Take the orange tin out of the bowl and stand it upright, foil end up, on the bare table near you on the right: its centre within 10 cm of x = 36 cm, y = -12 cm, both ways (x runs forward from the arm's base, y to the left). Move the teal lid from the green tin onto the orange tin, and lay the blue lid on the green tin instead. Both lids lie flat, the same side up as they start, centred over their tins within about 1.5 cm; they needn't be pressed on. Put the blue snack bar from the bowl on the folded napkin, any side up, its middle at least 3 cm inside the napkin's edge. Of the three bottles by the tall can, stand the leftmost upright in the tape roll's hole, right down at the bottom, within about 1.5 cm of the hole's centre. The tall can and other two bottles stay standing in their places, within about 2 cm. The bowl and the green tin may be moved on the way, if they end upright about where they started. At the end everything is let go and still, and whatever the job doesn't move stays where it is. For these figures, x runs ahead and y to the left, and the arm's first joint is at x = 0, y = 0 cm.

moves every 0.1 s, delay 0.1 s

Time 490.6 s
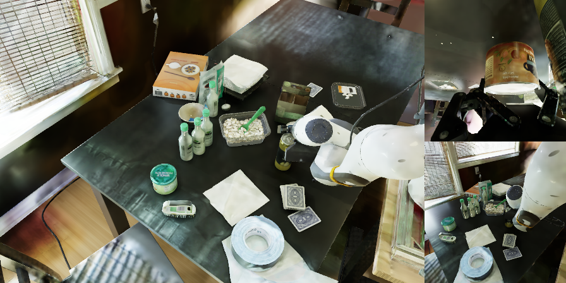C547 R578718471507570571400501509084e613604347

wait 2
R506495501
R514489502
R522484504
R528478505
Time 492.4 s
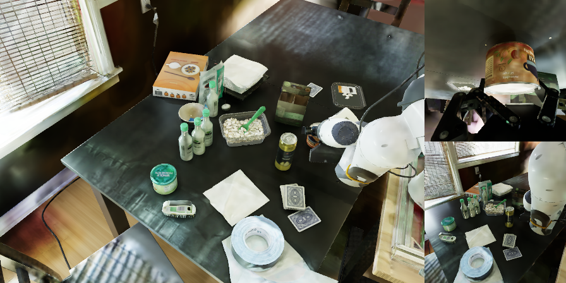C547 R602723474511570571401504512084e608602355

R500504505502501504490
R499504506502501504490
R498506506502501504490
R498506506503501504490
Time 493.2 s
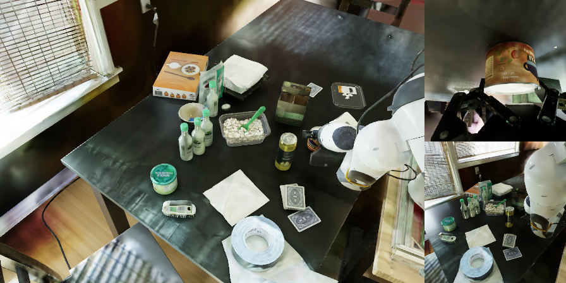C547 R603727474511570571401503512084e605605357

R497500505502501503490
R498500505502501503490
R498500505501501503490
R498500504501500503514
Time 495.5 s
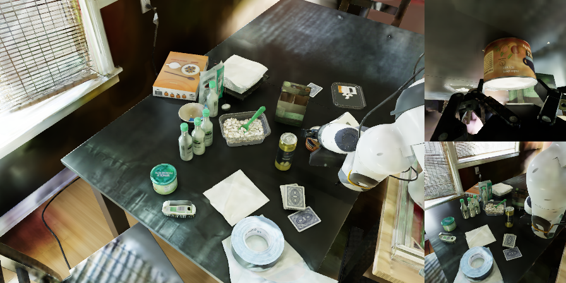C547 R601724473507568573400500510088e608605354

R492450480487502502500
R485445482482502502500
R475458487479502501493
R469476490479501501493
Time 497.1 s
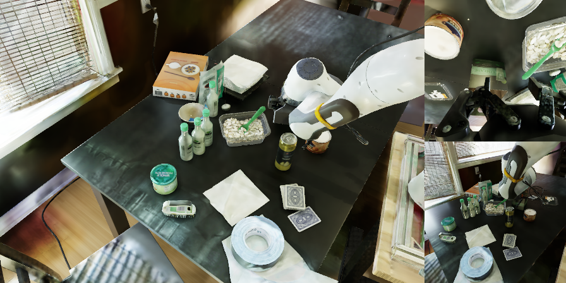C547 R565701478502587549401496511071e615579369

R452499506487498501500
R461499504489498500500
R459498505488498501490
R457498506487497501490
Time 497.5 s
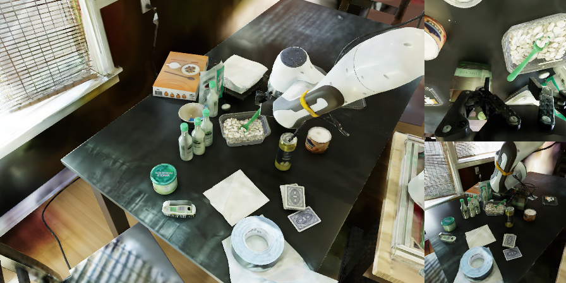C547 R554701481501591542401495511070e612580376

R452499506486497501493
R461498505488497501500
R459498506489497501495
R457499506488497500495
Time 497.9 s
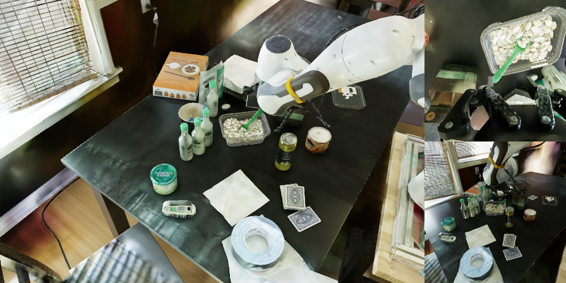C547 R543700484498594534401494511061e609581384

R451501506487497500500
R460502505490498500500
R458504508491498500495
R456507507490497500495
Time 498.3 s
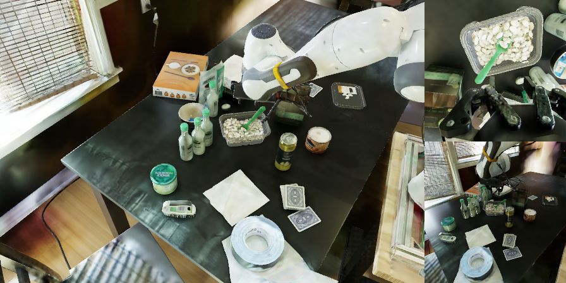C547 R532699487497596526401494511056e606583392

R449508508489497500500e481530535
R459508506491497500500
R457508508491498500500
R455508508490498500500
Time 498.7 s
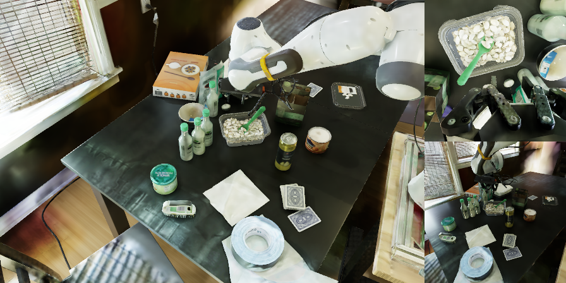C547 R521700490495598520401493510051e602589400

R451507507489498501500
R457507505491498501500
R461508504492499500492
R465508501493499500492
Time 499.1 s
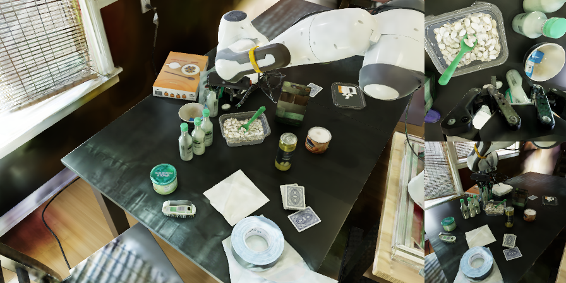C547 R511700494494599513401493509050e599596408

R467508499493499500495
R470508498493499500500
R474507498493499500500
R478506497494499500500
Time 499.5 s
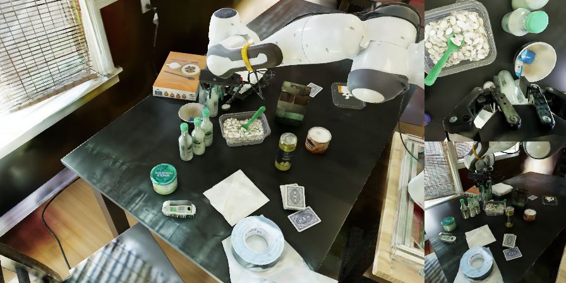C547 R503701496493599509401493509044e597603415

R480505496494499500500
R482505494494499500500
R482505493494499500500
R483505493495500500500
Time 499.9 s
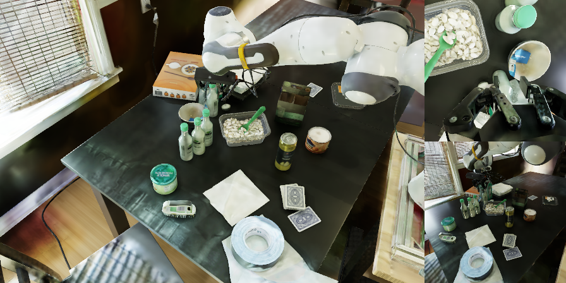C547 R500701497493599508401492509044e596608419

R486505492495500500500
R489504491495499500500
R492504490495499499500
R494503490496499499500
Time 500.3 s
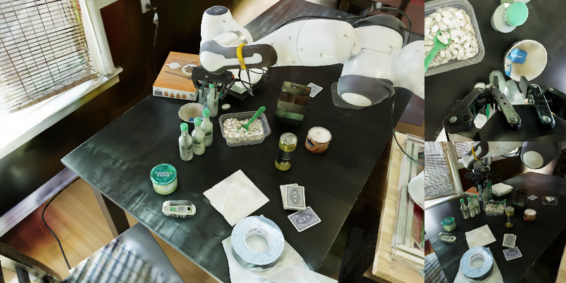C547 R497702498493599507401492509044e596611421

R494503489496500499500
R495503489496500500500
R496503491497500500500
R498502495
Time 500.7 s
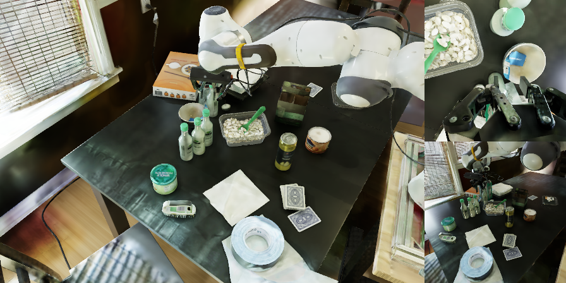C547 R496702496493600505401493509044e596613422

R499501498
hold
hold
hold
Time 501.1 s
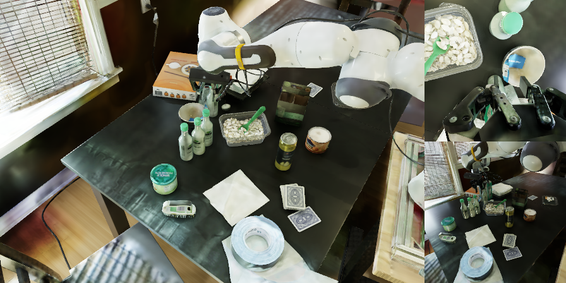C547 R496703496493600504401493509044e596614423

hold
R499511500500498500500
R498521501500497500500
R497530503501496500500
R496532505501495501500
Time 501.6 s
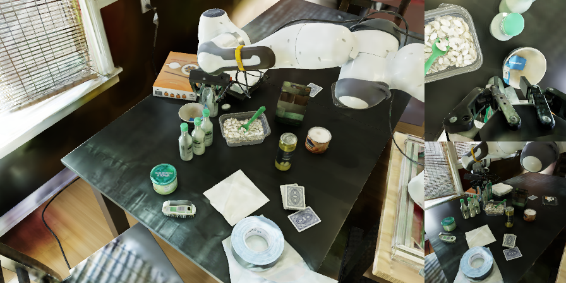C547 R496705495494600503401494509044e595615423

R495526506502495502500
R493521507502495502500
R493516506502496502500
R492513506502496503500
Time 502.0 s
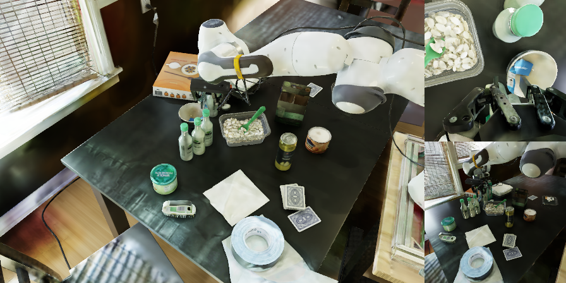C547 R496713495495600502400495507044e595620425

R493509506502497503500
R493509506503497503500
R494509505503497502500
R494510505503497502500
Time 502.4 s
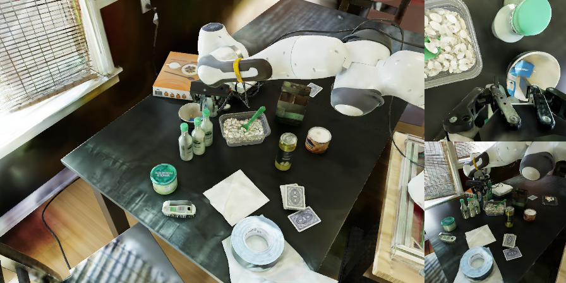C547 R495717495494600502400494506044e595623426

R494510505502497502500
R494510506502498502500
R495507506502498502500
R495504506502498502500
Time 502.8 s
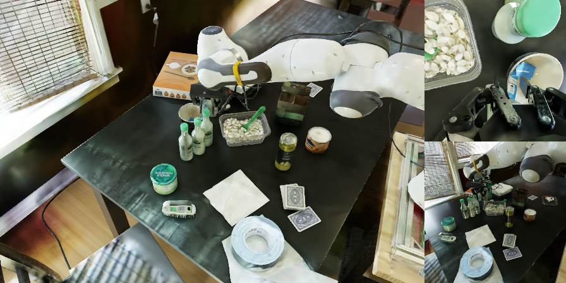C547 R495719495495600502400494505044e595625426

R495502504502498502500
R495500504502498502500
R495500503502499502460
R496500504502499502460
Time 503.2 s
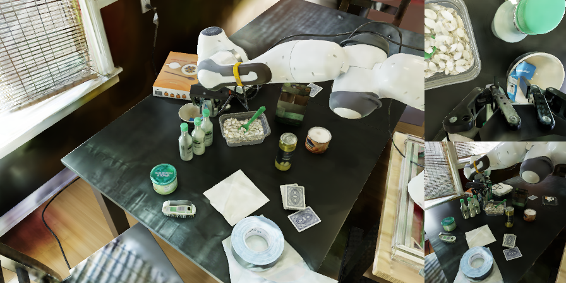C547 R495720496494600502400494505042e595626427

R497501503502499502460
R498502502501499501469
R499502501501499501478
R500501500501499500486
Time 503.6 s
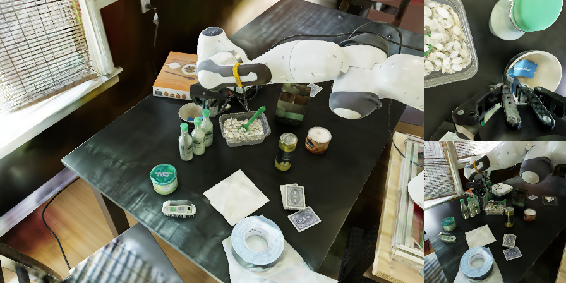C547 R494720497493600503400493505011e595627427

R501500500500499500491
R501499499500499500492
R501499499500500500492
hold
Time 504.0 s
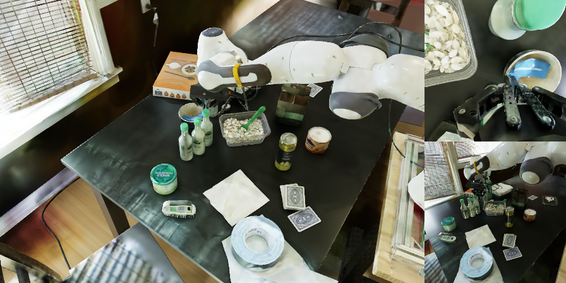C547 R494720497492600504400492504008e595627427

R502499499
R502499499
R502499499
R502498498
R502498498
